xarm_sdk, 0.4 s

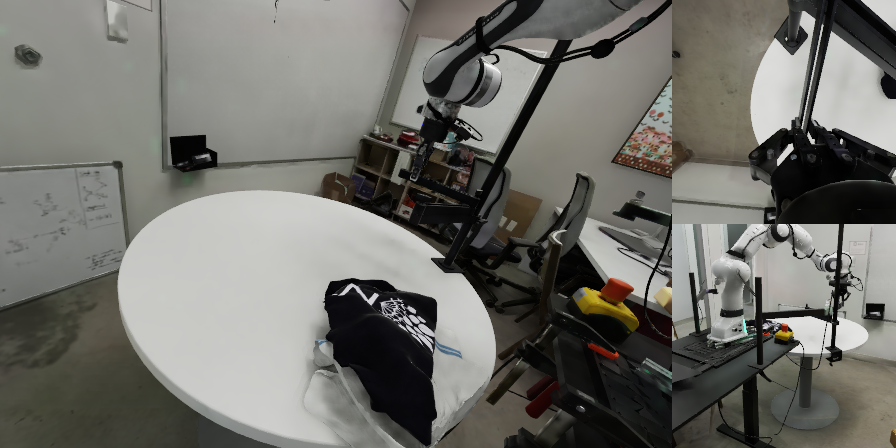R 612 -389 122, 2 -3 -100, -11 99 -3, 19. Camera 378 452 274, 43 -80 -41, -79 -56 26
arm.set_servo_cartesian([612.4, -388.8, 122.3, -178.1, 0.9, -173.5])
arm.set_gripper_position(187)

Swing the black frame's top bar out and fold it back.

arm.set_servo_cartesian([585.1, -299.7, 123.6, -179.7, 0.7, -152.8])
arm.set_gripper_position(4)
